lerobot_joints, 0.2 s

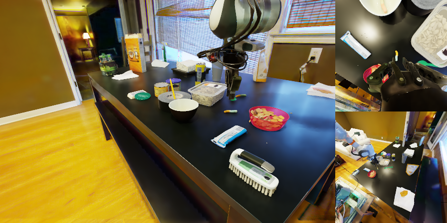R joints 30 27 -31 -136 32 156 105, 490 -53 80, -1 -1 -100, 73 -69 0, 32. Camera 154 506 322, 73 -53 -44, -61 -79 -6
{"j1.pos": 29.6, "j2.pos": 26.9, "j3.pos": -31.2, "j4.pos": -135.8, "j5.pos": 32.0, "j6.pos": 156.4, "j7.pos": 105.2, "grip.pos": 36}

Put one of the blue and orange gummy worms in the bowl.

{"j1.pos": 29.0, "j2.pos": 25.2, "j3.pos": -31.8, "j4.pos": -137.3, "j5.pos": 32.1, "j6.pos": 156.5, "j7.pos": 104.5, "grip.pos": 37}
